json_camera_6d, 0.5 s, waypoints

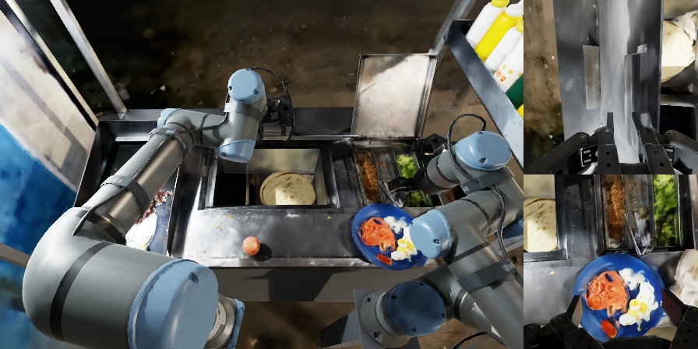R 418 48 811, 2 30 95, 100 0 -2, 88. L -5 -149 909, 10 13 99, 0 99 -13, 21. Camera 1181, -2 -55 -83
{"right": {"position": [0.418, 0.048, 0.811], "rotation": [0.005, -0.954, 0.300, 1.000, -0.002, -0.023], "gripper": 0.088}, "left": {"position": [-0.005, -0.149, 0.909], "rotation": [0.995, -0.011, -0.100, -0.002, 0.991, -0.132], "gripper": 0.021}}

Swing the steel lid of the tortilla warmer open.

{"right": {"position": [0.416, 0.062, 0.820], "rotation": [0.004, -0.948, 0.320, 1.000, -0.004, -0.025], "gripper": 0.088}, "left": {"position": [-0.006, -0.184, 0.909], "rotation": [0.992, -0.025, -0.126, -0.001, 0.978, -0.208], "gripper": 0.020}}
